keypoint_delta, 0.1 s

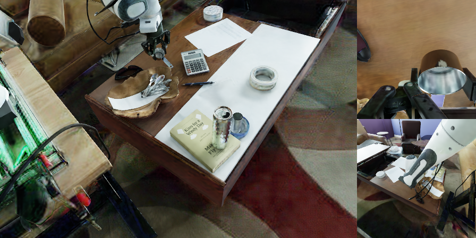R -156 663 897, 1 100 3, 77 -3 64, 54. Camera 716, -8 79 61, 99 10 0

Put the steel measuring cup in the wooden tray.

R472441457538499510476502461
